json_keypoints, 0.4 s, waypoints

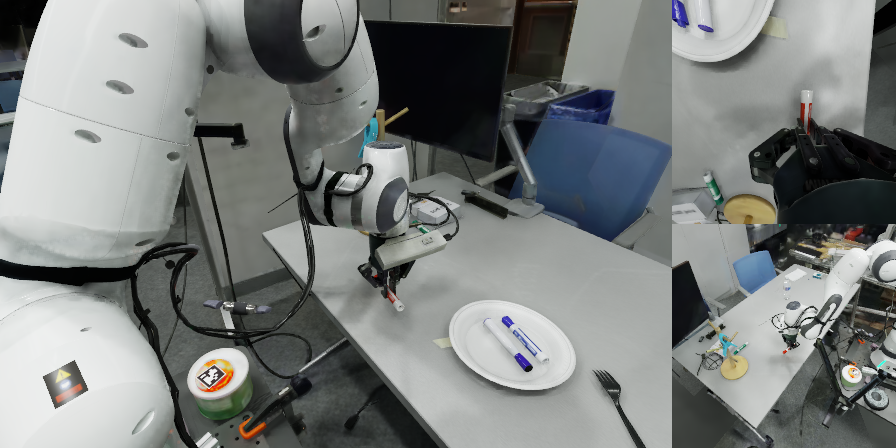R 520 217 39, 3 0 -100, -98 19 -3, 17. Camera 82 -313 622, 44 74 -51, 84 -54 -6
{"arm": {"points": [516.7, 217.4, 159.3, 538.3, 213.6, 39.9, 501.9, 220.7, 38.8]}}

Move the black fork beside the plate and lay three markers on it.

{"arm": {"points": [564.6, 54.6, 187.8, 574.4, 51.9, 67.8, 554.7, 57.0, 67.8]}}
